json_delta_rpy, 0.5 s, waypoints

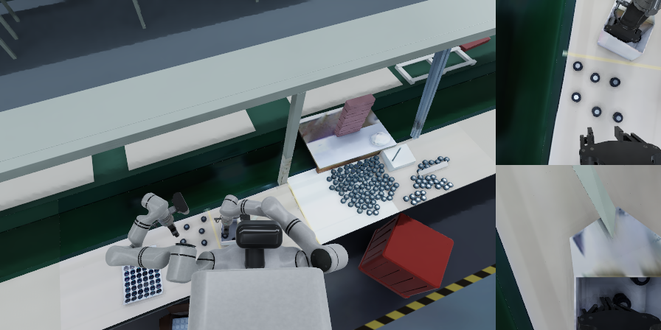R 249 147 18, -2 14 -99, -100 -7 0, 4. L 207 366 158, 0 0 -100, -86 -50 0, 43. Camera -190 3 1409, 51 2 -86, -1 -100 -2

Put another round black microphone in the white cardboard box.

{"right": {"position": {"x": -25.7, "y": 3.0, "z": 1.3}, "rotation": {"roll": -0.1, "pitch": 0.0, "yaw": 0.0}, "grip": 0.31}, "left": {"position": {"x": 0.2, "y": 0.1, "z": 0.0}, "rotation": {"roll": 0.0, "pitch": -0.1, "yaw": -0.1}}}
